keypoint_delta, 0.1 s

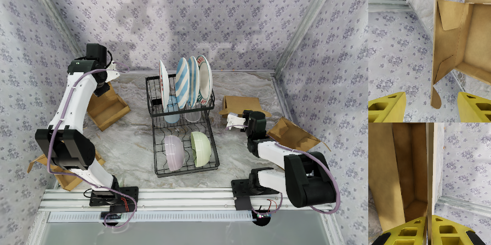R 296 750 488, 8 41 91, 2 -91 41, 2. L -382 588 528, -49 75 44, 55 66 -52, 45. Camera 852, -1 86 50, 100 1 0

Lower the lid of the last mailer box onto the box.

R494502481505494503505502499 L500500500497497502502503498
